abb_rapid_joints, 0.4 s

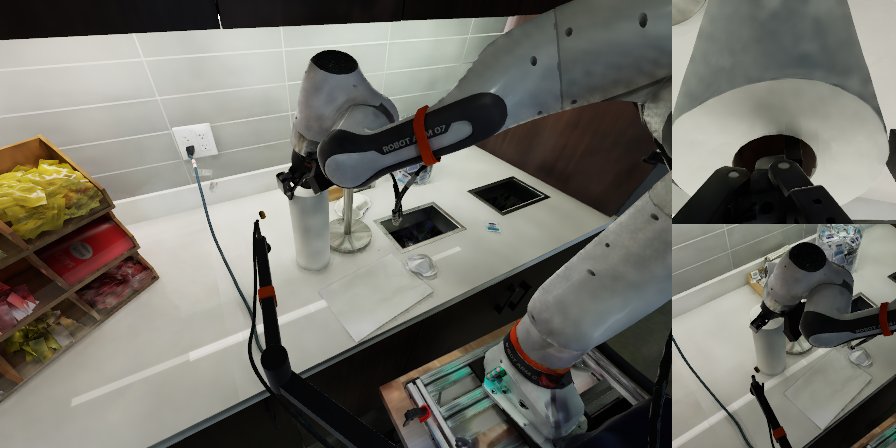R joints 9 -7 31 -123 -11 141 26, 485 384 278, 39 15 -91, -35 94 1, 50. Camera -99 519 680, 70 -29 -65, -38 -93 0
MoveAbsJ [9.4,-6.8,30.8,-123.0,-10.7,141.3,26.2], vmax, fine, tool0;
g_MoveTo 49.9;

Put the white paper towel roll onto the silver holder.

MoveAbsJ [9.4,-6.7,30.8,-122.8,-10.9,141.3,26.3], vmax, fine, tool0;
g_MoveTo 0.0;
